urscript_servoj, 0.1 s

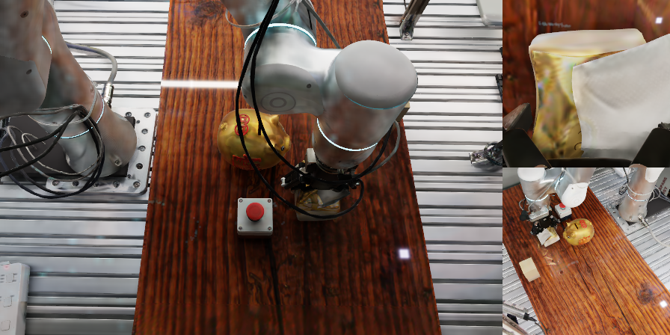R joints 7 -29 -5 127 5 66 -94, 492 -99 16, 0 0 -100, 100 3 0, 93. Camera 354 -372 803, -1 38 -92, 100 2 0
servoj([0.1173, -0.5149, -0.0875, 2.2157, 0.0920, 1.1497, -1.6370])
rq_move(3)

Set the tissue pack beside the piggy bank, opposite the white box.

servoj([0.1190, -0.5081, -0.0886, 2.2136, 0.0905, 1.1413, -1.6347])
rq_move(113)
